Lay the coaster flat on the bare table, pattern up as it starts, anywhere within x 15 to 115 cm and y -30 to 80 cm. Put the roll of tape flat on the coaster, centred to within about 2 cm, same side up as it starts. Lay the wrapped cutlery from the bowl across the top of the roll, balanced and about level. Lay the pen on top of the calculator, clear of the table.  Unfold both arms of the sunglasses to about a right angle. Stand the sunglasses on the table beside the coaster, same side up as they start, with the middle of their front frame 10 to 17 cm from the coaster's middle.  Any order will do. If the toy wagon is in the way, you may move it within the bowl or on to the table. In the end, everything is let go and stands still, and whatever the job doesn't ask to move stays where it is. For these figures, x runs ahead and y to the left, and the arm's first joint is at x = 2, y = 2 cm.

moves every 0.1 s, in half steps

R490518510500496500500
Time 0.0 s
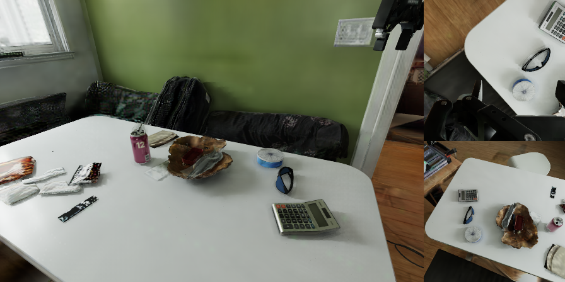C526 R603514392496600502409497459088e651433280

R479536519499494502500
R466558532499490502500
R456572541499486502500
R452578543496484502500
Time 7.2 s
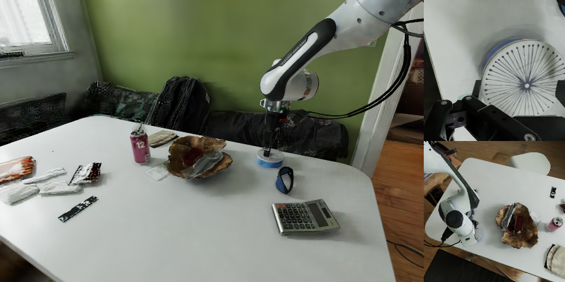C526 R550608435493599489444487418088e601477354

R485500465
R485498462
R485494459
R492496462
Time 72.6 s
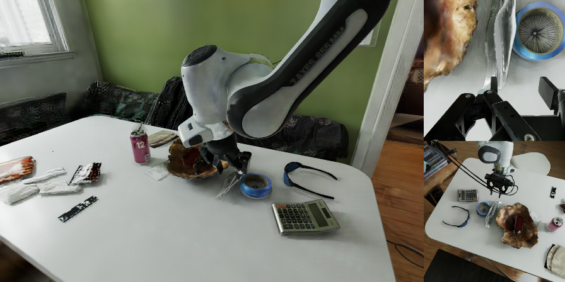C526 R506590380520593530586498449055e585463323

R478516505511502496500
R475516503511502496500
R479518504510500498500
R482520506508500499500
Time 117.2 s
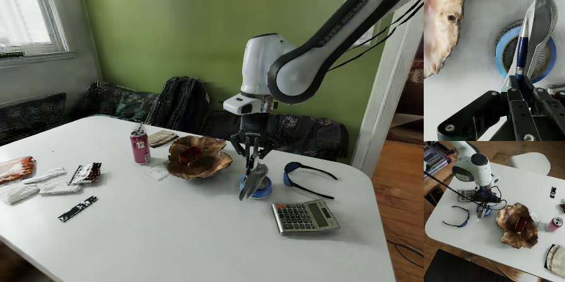C526 R523590388496600499596503473011e611457343

R536478449503508500490
R536478447503508500490
R542480439504508501490
R528480453504506501490
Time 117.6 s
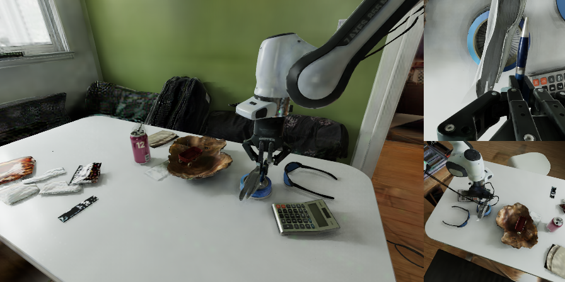C526 R530590381498600499596502470011e613452339

R531478450504506501490
R532476449504506501490
R538478441504506501490
R524478458504506501490
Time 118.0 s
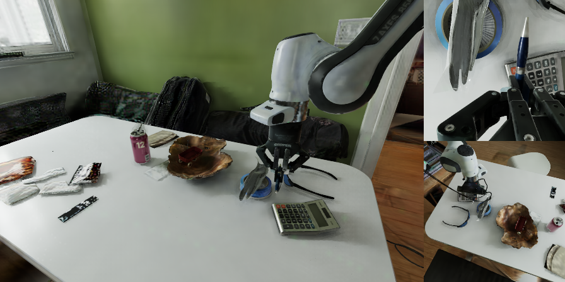C526 R540590371500600498595500468011e616446332

R527478455504506501490
R529480452504506501490
R533484444504506501490
R529508449504504501490
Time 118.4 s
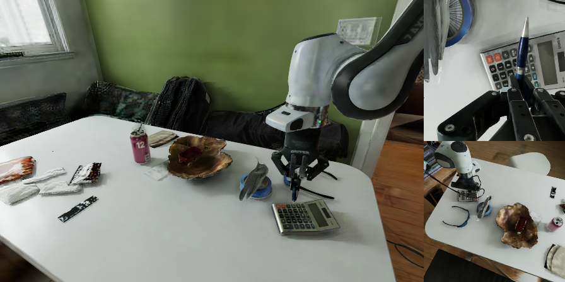C526 R548591363502600497594498466011e618442326

R520528460506504502490
R502526476505504504490
R486534491505502504490
R471538504505500504490
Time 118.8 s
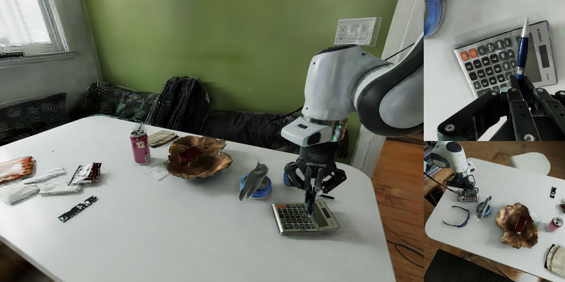C526 R555596357503600498593497464011e618442325

R460542508503498505490
R455544507503498505490
R454536509502500507490
R453530510
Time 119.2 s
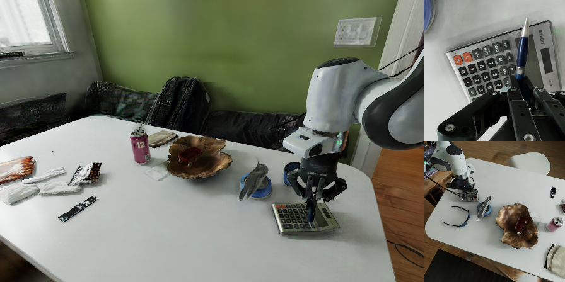C526 R556602357502600499593498464011e616444329

R450524513
R452522515
R450522513
R450524513
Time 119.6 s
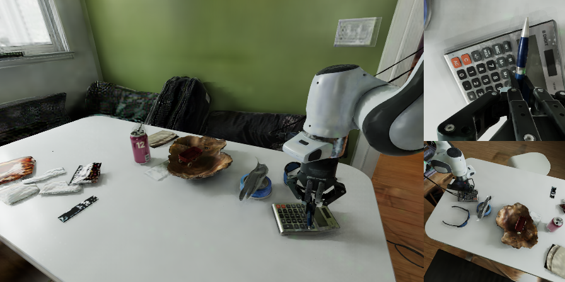C526 R556605357502600499593498464011e615446331

R452524515
R452520515
R452516515
R452510515
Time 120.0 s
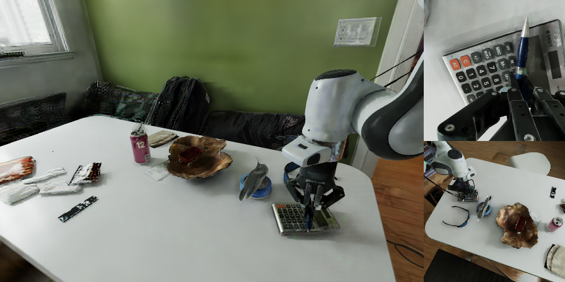C526 R556607357502600499593498464011e613447333

R455506514
R455506514
R455504514
R459504513
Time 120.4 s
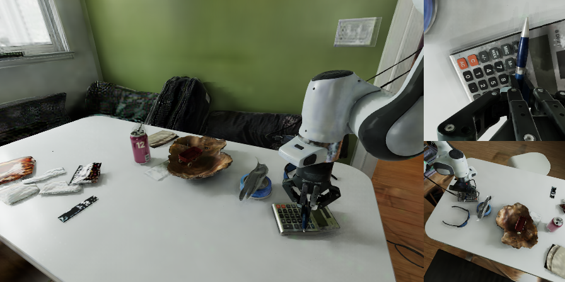C526 R552607357501600500593499464011e612449333

R471504510
R485504509
R496502505
hold
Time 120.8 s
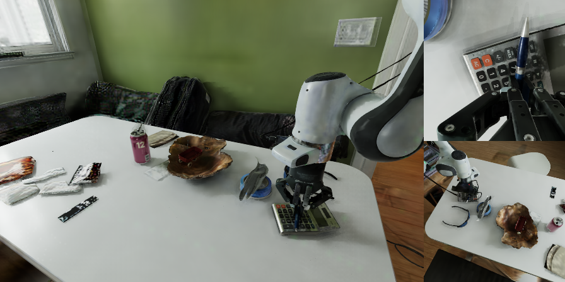C526 R549608358499600500593500464011e611450335

R503496500
R504496498
R504496498
R504496498
R504496498
R504496498
R504496498
R504496498
R504496498
R504496498
R504496498
R503496500
R503496500
hold
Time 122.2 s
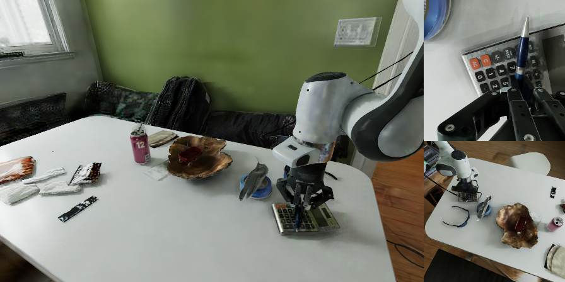C526 R550608358500600500593500464011e611450335

hold
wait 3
R498504499
R498506499
R498506499
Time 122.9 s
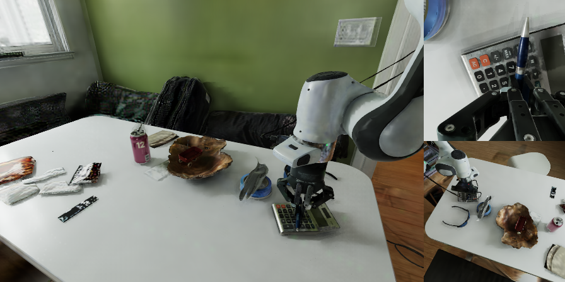C526 R550608358500600500593500464011e611450335

R497506500
R499506502498498499527
R499506502498498499527
R499506502498498499526
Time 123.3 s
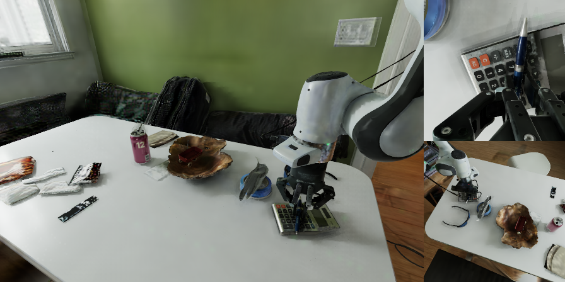C526 R550608358500600500593500464025e611450335

R499506502498498499517
R499506502498498499508
R499506502
R499506502
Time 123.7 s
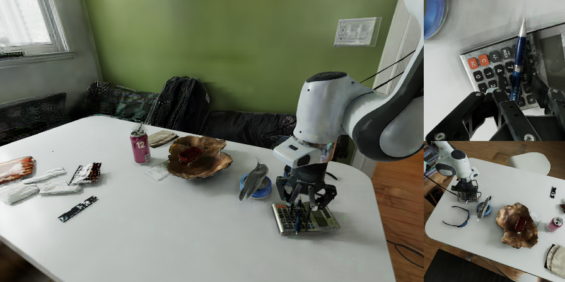C526 R550608358500600500593500464038e611450335

R496506502
R496504502
R496504502
hold
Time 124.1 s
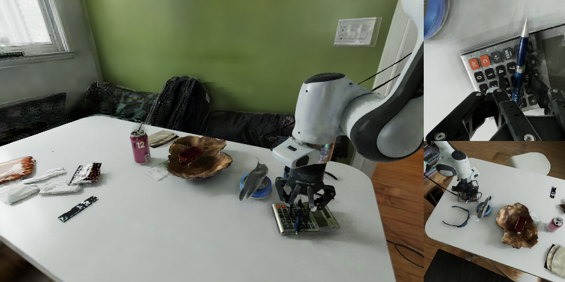C526 R550608358500600500594499465038e611450335

hold
R500478500
R500456500
R502418501
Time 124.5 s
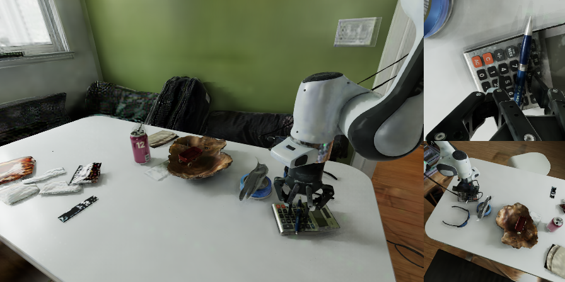C526 R548607358500600499594499466038e612449334

R506384502
R515360504
R524352502507502498500
R533376498508502496500
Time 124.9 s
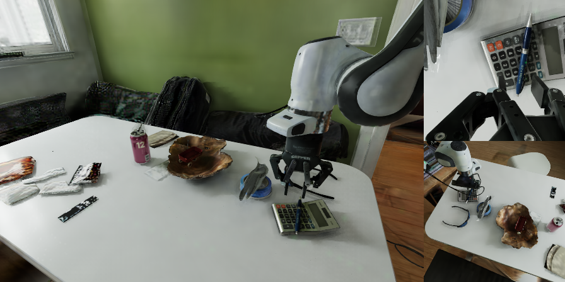C526 R545590359498600497594500465038e618442325

R537400496508502496500
R538440495507502495500
R535468498505502497500
R533486498
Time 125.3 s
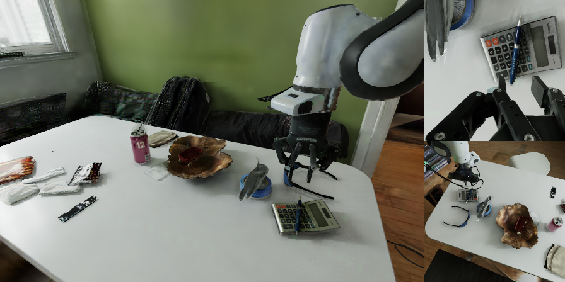C526 R546580359499600499594500466038e621437313

R527496499
R524496499
R520496501
R517494501
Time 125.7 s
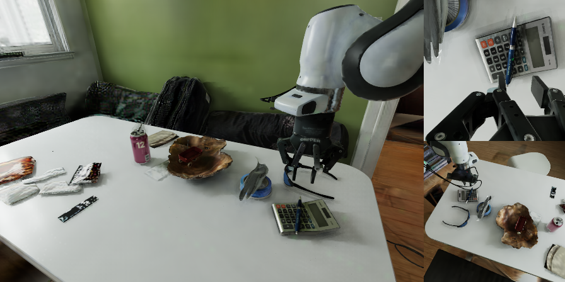C526 R549580358500600499594499465038e621436311

R510494500
R504494501
hold
hold
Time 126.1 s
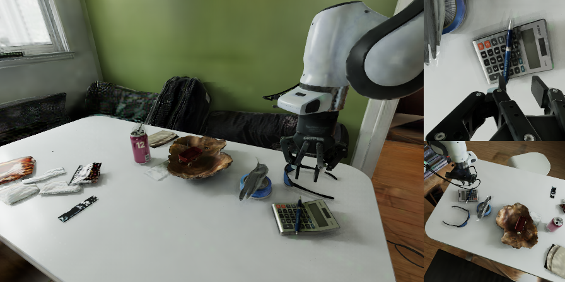C526 R550579358501600500594500465038e621436309

hold
R497504500
R497504500
R497504500
R497502500
R497502500
R496502499
R497502500
R497504500
R497504500
R497504500
hold
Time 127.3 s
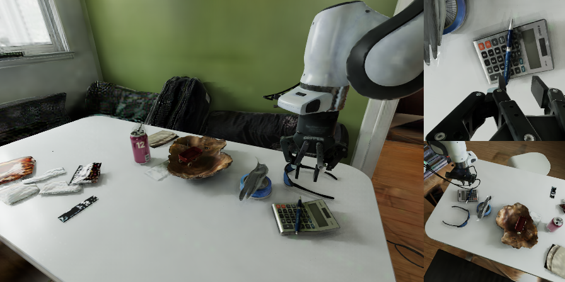C526 R550579358500600500594500465038e621436309

hold
hold
hold
hold
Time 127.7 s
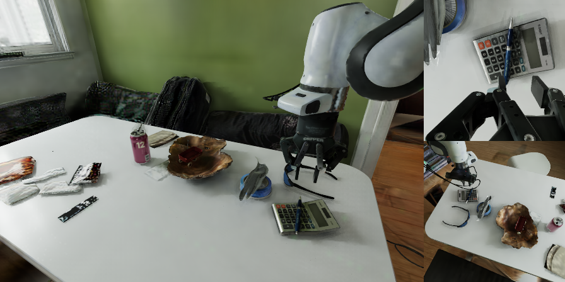C526 R550580358500600500593500465038e621436309

hold
hold
hold
hold
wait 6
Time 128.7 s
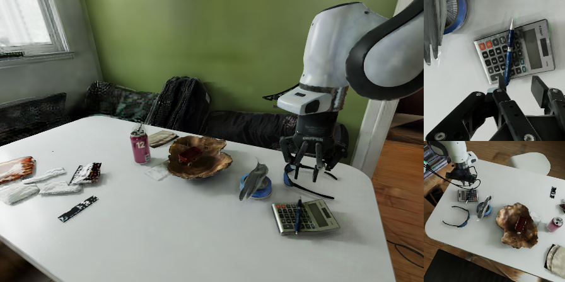C526 R549580359500600500594500465038e621436309

hold
hold
hold
hold
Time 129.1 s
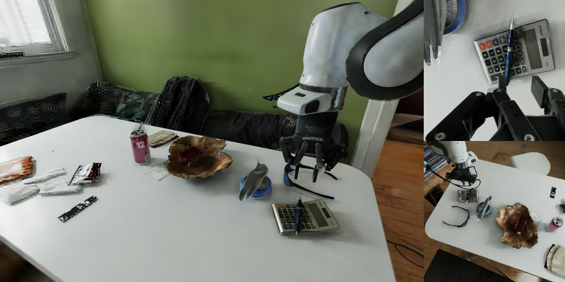C526 R549580359500600500594500465038e621436309

done
